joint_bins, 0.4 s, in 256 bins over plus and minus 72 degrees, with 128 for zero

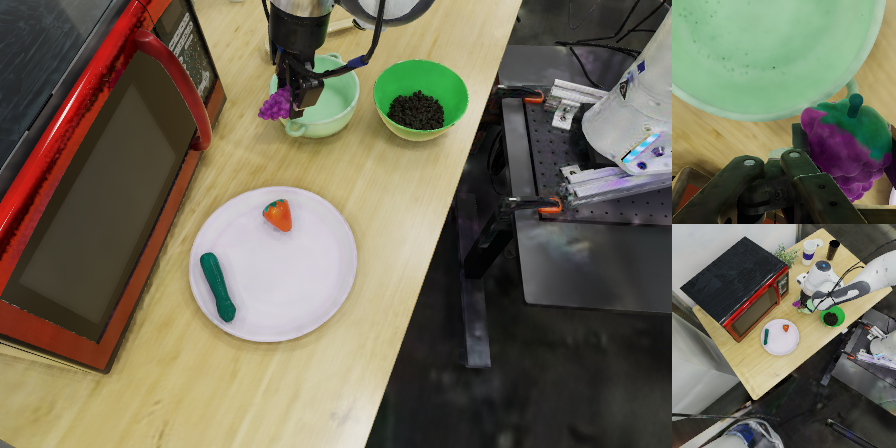R joints 5 12 1 -131 11 154 -34, 572 70 103, 15 10 -98, -50 87 1, 44. Camera 464 547 637, 4 -45 -89, -100 -8 0

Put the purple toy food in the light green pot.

122 125 126 124 133 128 115 13
